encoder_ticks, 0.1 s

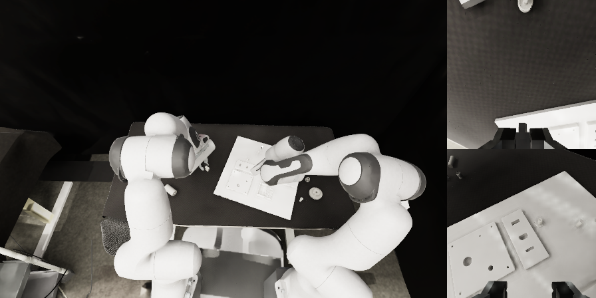R joints -41 27 50 -143 -14 174 17, 499 -97 115, 20 34 -92, 73 -68 -9, 36. L joints 4 23 -5 -126 -30 128 10, 483 183 90, -28 -42 -86, 84 -54 -1, 11. Camera -145 49 1152, 57 4 -82, 7 -100 1
1585,2355,2612,424,1889,4030,2237,36,2094,2313,1991,610,1708,3505,2163,11

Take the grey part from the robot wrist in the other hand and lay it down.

1589,2310,2573,419,1924,4005,2305,36,2127,2352,2002,612,1746,3481,2272,0
